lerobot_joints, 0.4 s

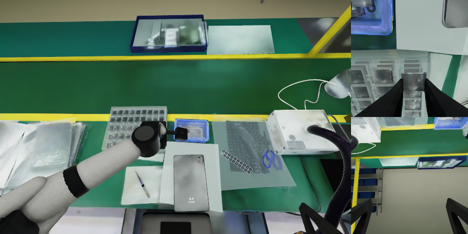R joints 52 71 127 -141 5 -67 -68, 279 -262 380, 79 -3 -61, 5 100 1, 89. L joints -51 21 -63 -85 -20 51 -72, 495 56 68, 0 -1 -100, -100 0 0, 25. Camera 298 -26 652, 47 3 -88, 1 -100 -3
{"right_j1.pos": 51.9, "right_j2.pos": 70.7, "right_j3.pos": 126.8, "right_j4.pos": -141.4, "right_j5.pos": 4.9, "right_j6.pos": -66.6, "right_j7.pos": -68.5, "right_grip.pos": 99, "left_j1.pos": -51.2, "left_j2.pos": 21.1, "left_j3.pos": -63.2, "left_j4.pos": -85.5, "left_j5.pos": -20.1, "left_j6.pos": 51.5, "left_j7.pos": -72.1, "left_grip.pos": 27}

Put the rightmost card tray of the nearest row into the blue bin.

{"right_j1.pos": 51.9, "right_j2.pos": 70.7, "right_j3.pos": 126.8, "right_j4.pos": -141.4, "right_j5.pos": 4.9, "right_j6.pos": -66.6, "right_j7.pos": -68.5, "right_grip.pos": 99, "left_j1.pos": -52.1, "left_j2.pos": 16.7, "left_j3.pos": -60.8, "left_j4.pos": -84.6, "left_j5.pos": -21.0, "left_j6.pos": 51.4, "left_j7.pos": -69.3, "left_grip.pos": 24}
